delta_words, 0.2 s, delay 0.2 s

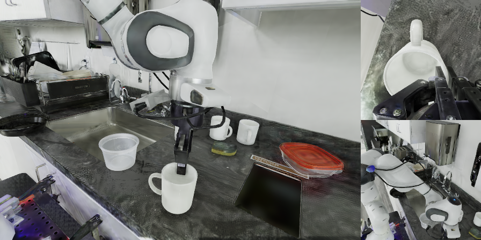R 22 267 358, -2 100 -8, 16 8 98, 7. Camera 499, 3 37 93, 100 -7 0

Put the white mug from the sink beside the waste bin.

R right 5 down 10 away 2 tipaway 1 cw 1 tipright 1 close 7
